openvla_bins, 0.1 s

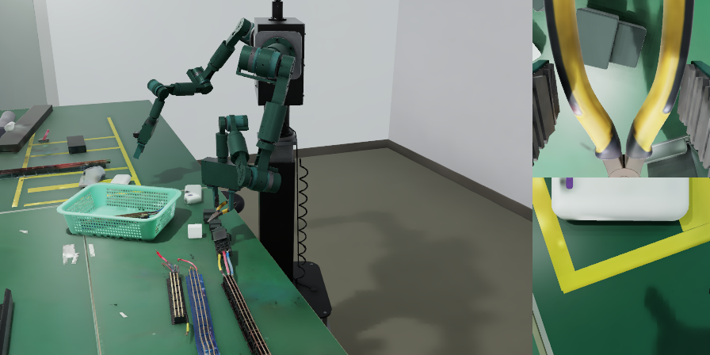R -572 -112 2480, -43 85 31, -1 -35 94, 79. L -151 98 1966, -1 94 34, 90 15 -42, 52. Base. Camera 907, 0 -94 -34

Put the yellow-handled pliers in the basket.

128 128 128 128 128 128 255 128 128 128 128 128 128 125 129 124 127
